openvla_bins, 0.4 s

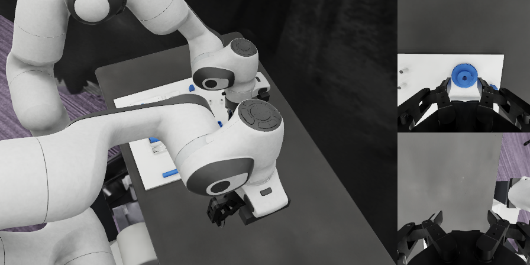R 87 174 907, -2 62 79, -91 32 -27, 85. L 117 -25 1362, 0 59 80, 37 75 -55, 50. Camera 1140, 0 -59 -80

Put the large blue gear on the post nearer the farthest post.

128 128 128 128 128 128 255 128 134 136 128 128 128 151
